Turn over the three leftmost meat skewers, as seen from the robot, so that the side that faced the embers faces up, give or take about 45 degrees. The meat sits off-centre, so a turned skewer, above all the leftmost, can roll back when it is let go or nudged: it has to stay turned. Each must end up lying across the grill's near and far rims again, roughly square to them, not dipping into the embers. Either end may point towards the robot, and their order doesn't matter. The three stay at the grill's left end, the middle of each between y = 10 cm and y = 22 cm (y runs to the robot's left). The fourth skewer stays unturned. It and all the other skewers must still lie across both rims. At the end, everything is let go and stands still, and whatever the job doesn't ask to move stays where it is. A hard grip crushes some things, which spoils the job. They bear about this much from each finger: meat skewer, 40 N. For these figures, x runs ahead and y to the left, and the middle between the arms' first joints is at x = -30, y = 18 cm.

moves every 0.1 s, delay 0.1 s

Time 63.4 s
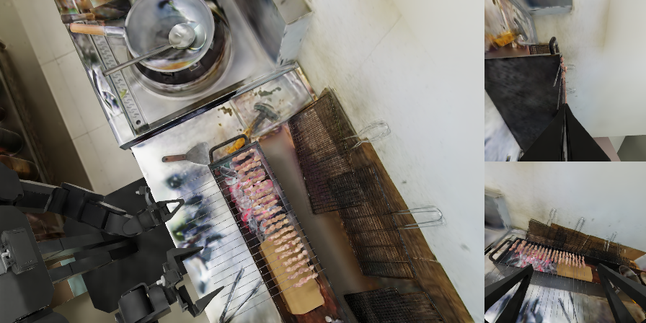C579 R482687225585533541551471419099e460679137 L451755265588499547502400494001e343781275

L502505498
L501503498
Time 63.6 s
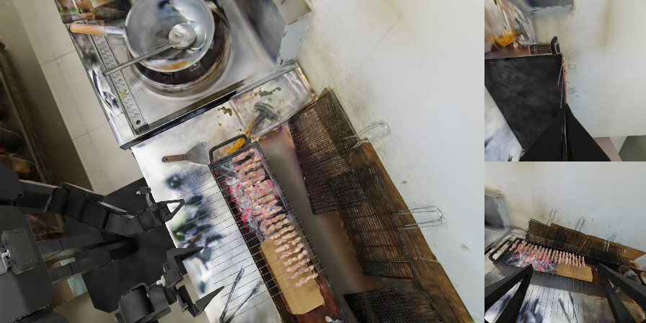C579 R482687225585533541551471419099e460679137 L451756265588500547503400494001e343781275

hold
hold
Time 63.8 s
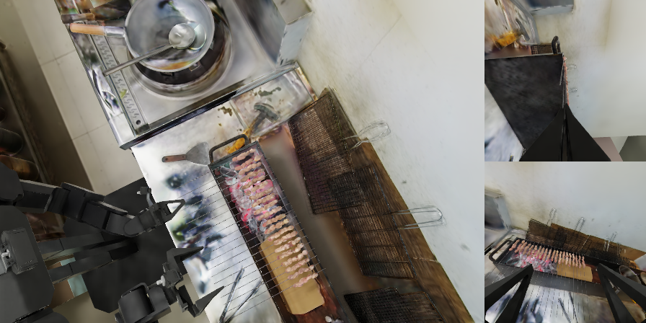C579 R482687225585533541551471419099e460679137 L451756265588500547503400494001e343781275

hold
hold
L500500500500500500534
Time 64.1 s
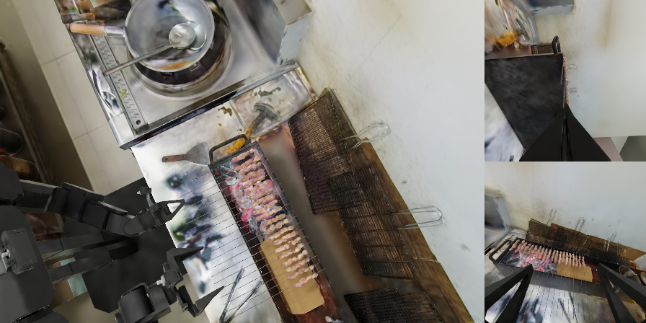C579 R482687225585533541551471419099e460679137 L451756265588500547504400494001e343781275

L500500500500500500534
L500500500500500500523
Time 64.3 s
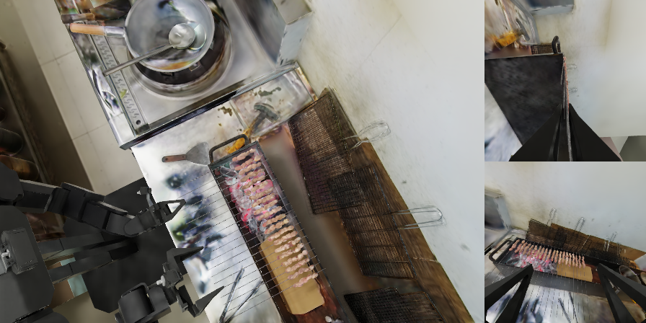C579 R482687225585533541551471419099e460679137 L451756265588500547503400494029e343781275

L500500500500500500505
hold
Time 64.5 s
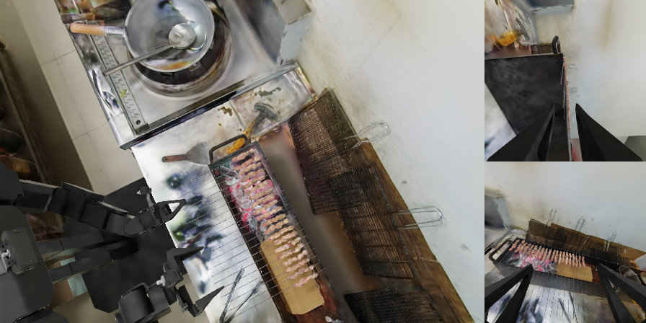C579 R482687225585533541551471419099e460679137 L451756265588500547503400494033e343781275

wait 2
L491500495500500500509
L484499492500500500509
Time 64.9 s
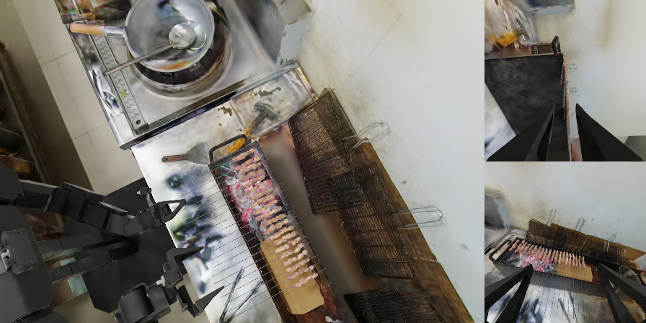C579 R482687225585533541551471419099e460679137 L451756265588500547504400494037e342781275

L484499492500500500505
L485494496502500500509
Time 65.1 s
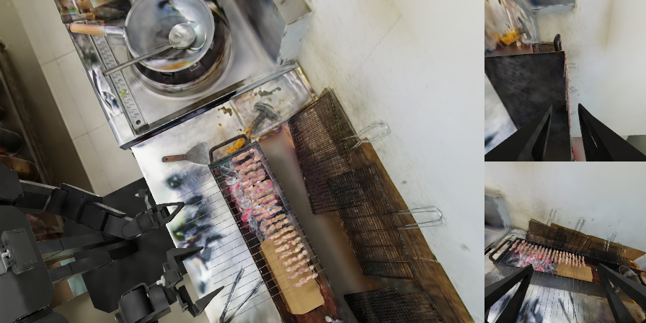C579 R482687225585533541551471419099e460679137 L448757262589501546504400495041e341781274

L486491499504500500509e497499512
L486491499504499500505e497499515
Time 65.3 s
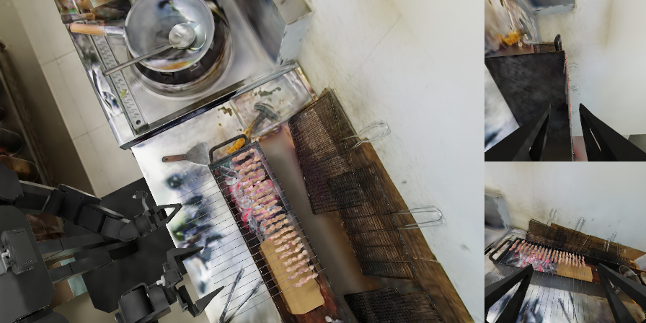C579 R482687225585533541551471419099e460679137 L447757262588501547505400493047e340782274

L489493499504501500500
L492491499503501499500
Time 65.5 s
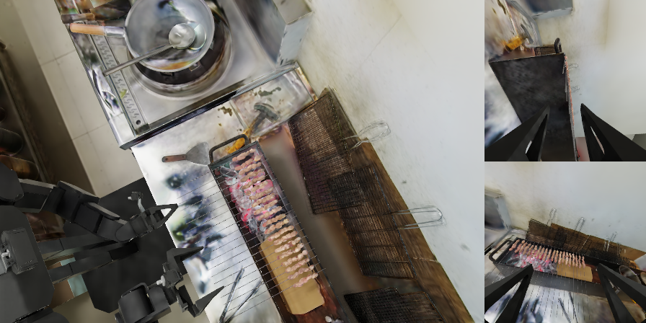C579 R482687225585533541551471419099e460679137 L444757260588502547508401489049e339781276

L491490501503500499500
L490491501504500500500
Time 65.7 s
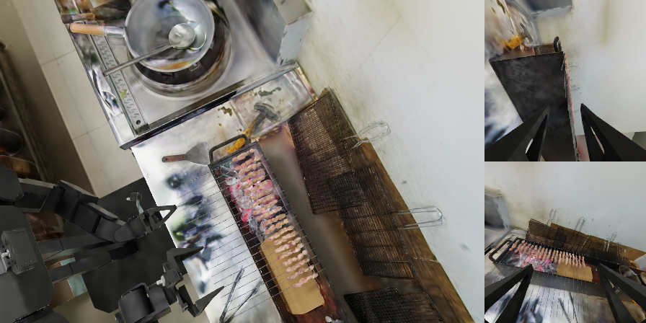C579 R482687225585533541551471419099e460679137 L443756260589502546508401488049e339781277

L490491501504500500500
L492493502
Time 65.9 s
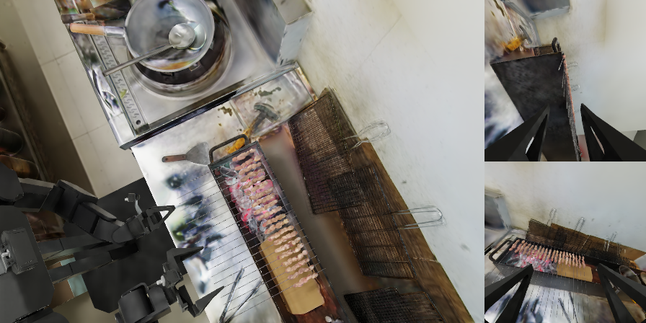C579 R482687225585533541551471419099e460679137 L442755259589501546509401485049e339781277

L495495503
L496496504
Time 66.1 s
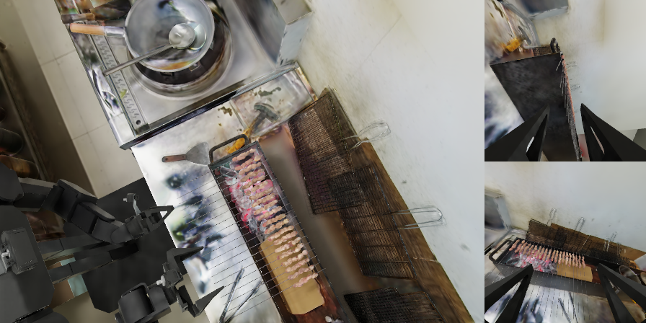C579 R482687225585533541551471419099e460679137 L441755259589501546509401485049e339781277

L496497504
L496496504
L496497504
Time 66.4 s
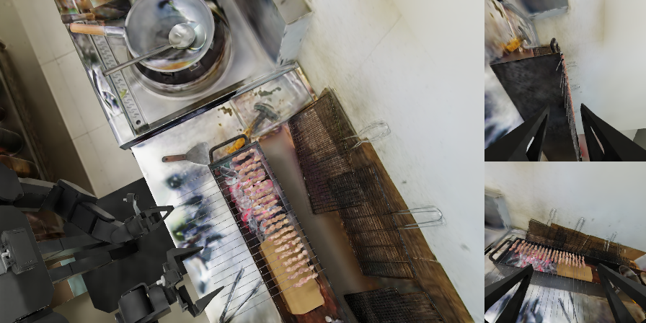C579 R482687225585533541551471419099e460679137 L441755260589501546509402485049e339781277

L497497502
L498499501
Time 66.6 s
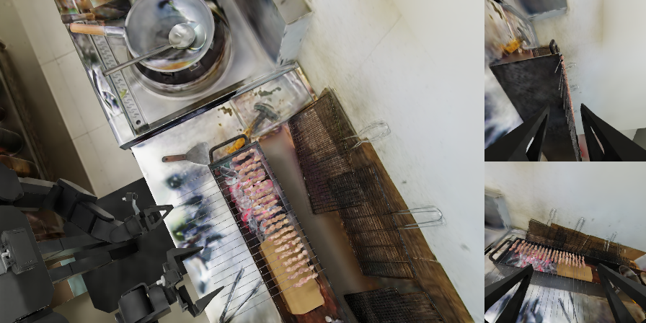C579 R482687225585533541551471419099e460679137 L441754260589500546508402485049e338781278

hold
hold
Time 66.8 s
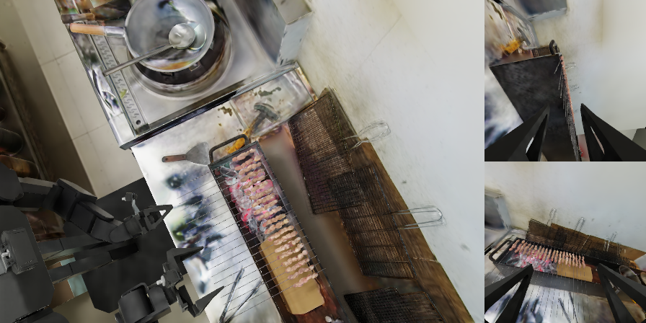C579 R482687225585533541551471419099e460679137 L440754260589500546508402485049e338781278

hold
hold
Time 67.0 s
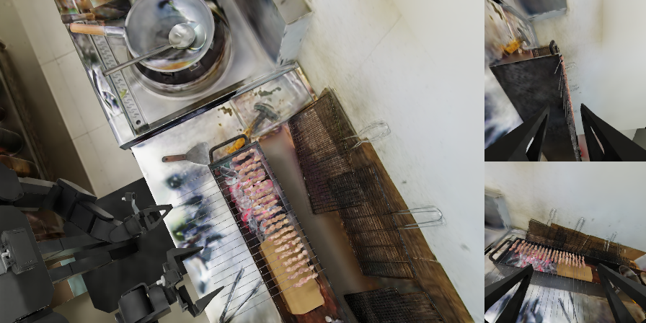C579 R482687225585533541551471419099e460679137 L440754260589500546508402484049e338781278

hold
hold
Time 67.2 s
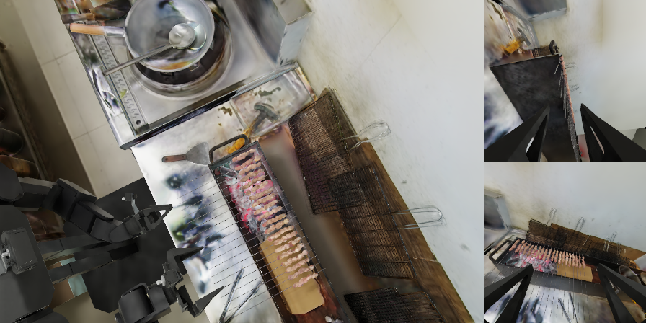C579 R482687225585533541551471419099e460679137 L440754260589500546508402484049e338781278

hold
hold
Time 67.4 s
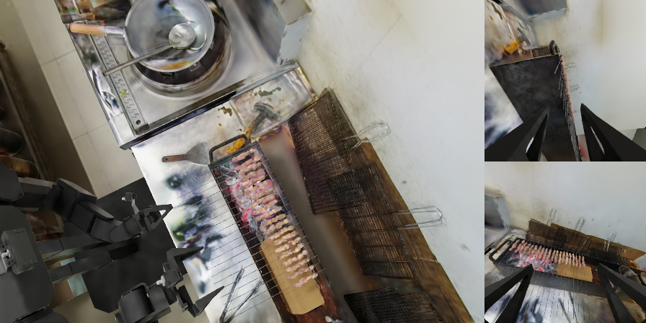C579 R482687225585533541551471419099e460679137 L440754260589500546508402484049e338781278

hold
hold
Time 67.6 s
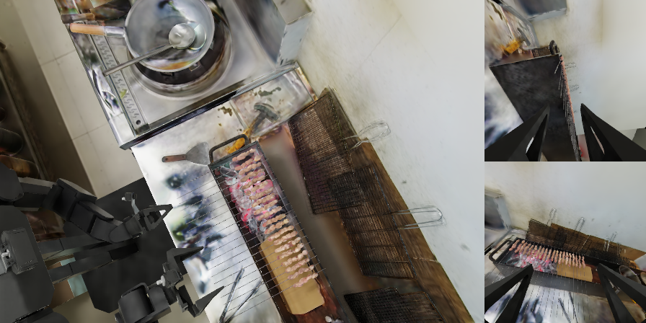C579 R482687225585533541551471419099e460679137 L440754260589500546508402484049e338781278

hold
hold
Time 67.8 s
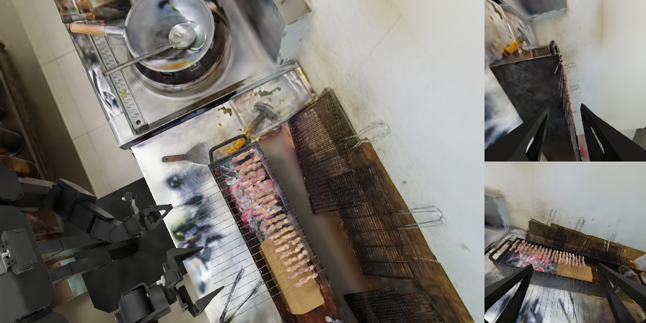C579 R482687225585533541551471419099e460679137 L440754260589500546508402484049e338781278

hold
hold
